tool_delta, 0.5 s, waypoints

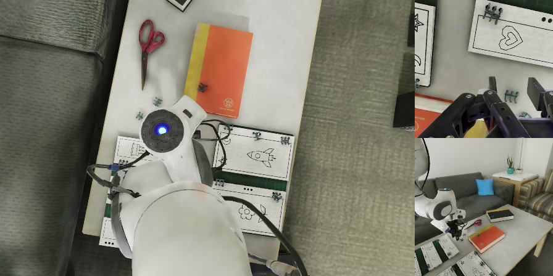R -46 879 38, 0 100 0, -100 0 -3, 42. Camera 965, 5 100 5, 100 -5 0

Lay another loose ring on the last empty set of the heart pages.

R459511514500500509499
